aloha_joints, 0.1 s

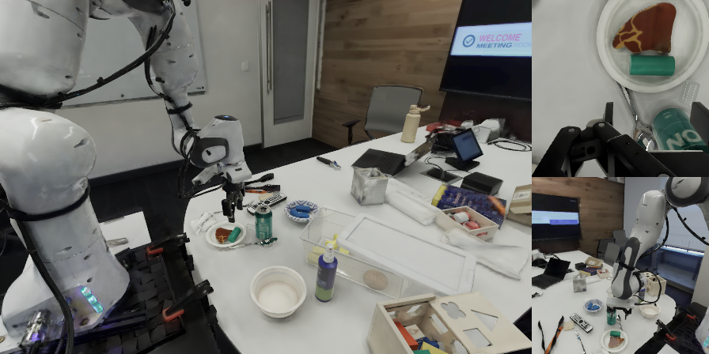R joints 35 30 -7 -142 22 171 52, 415 182 124, 0 1 -100, 72 69 1, 72. Camera 136 -516 652, 45 77 -46, 86 -51 -2
[0.607, 0.519, -0.122, -2.485, 0.389, 2.991, 0.905, 0.82]

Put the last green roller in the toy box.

[0.627, 0.722, -0.065, -2.365, 0.432, 3.072, 0.962, 0.82]
